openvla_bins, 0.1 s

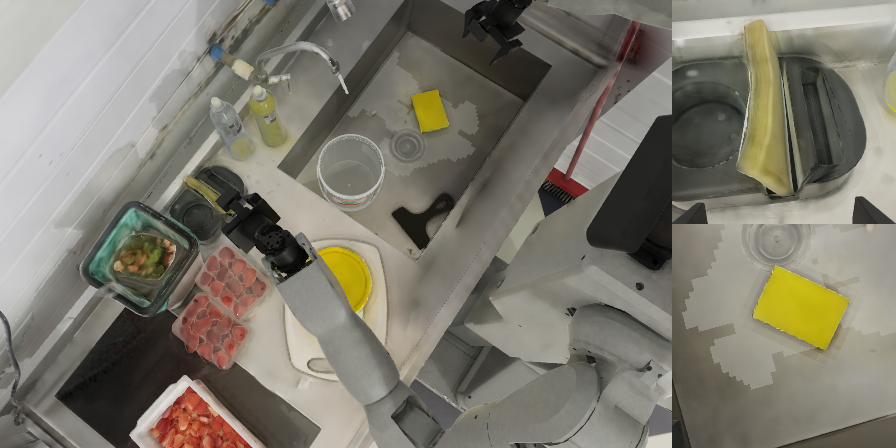R 337 -413 1325, -32 46 83, -63 -76 17, 89. L -213 -28 1205, -57 -38 73, 68 -72 15, 59. Camera 1499, 0 -21 -98

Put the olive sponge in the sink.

128 128 128 128 128 128 252 119 126 137 125 130 126 167
